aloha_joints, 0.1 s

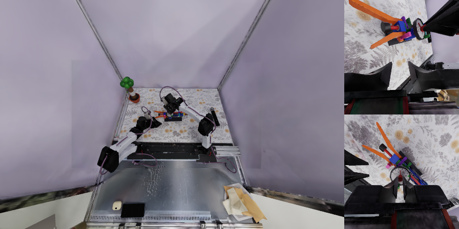R joints 45 112 104 -53 -2 -1, 317 22 160, 33 37 -87, 74 -68 -1, 15. L joints -23 51 18 5 19 -39, 226 127 104, 63 -63 -45, -22 -70 67, 50. Camera -175 -4 972, 50 0 -87, 1 -100 0
[-0.409, 0.898, 0.307, 0.087, 0.337, -0.680, 0.57, 0.792, 1.946, 1.808, -0.927, -0.027, -0.025, 0.17]

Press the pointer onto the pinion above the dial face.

[-0.409, 0.898, 0.307, 0.087, 0.337, -0.680, 0.57, 0.793, 1.958, 1.805, -0.937, -0.023, -0.026, 0.00]
